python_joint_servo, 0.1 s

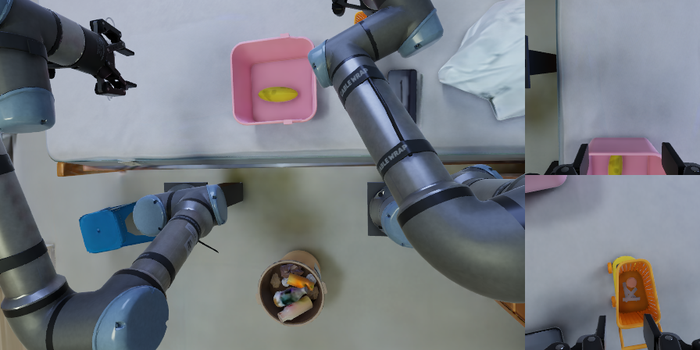R joints -66 -94 -116 -57 87 -55, 502 -268 660, 8 -2 -100, 98 -18 8, 36. L joints -81 -70 -97 -103 90 -83, 356 261 907, 0 0 -100, 100 3 0, 67. Camera 151 -197 1535, -4 25 -97, -2 -97 -25
right.servo_j([-1.144, -1.634, -2.017, -0.998, 1.521, -0.961])
right.gripper.move(0.036)
left.servo_j([-1.419, -1.226, -1.689, -1.795, 1.569, -1.451])
left.gripper.move(0.067)

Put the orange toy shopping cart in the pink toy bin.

right.servo_j([-1.153, -1.759, -2.113, -0.777, 1.522, -0.970])
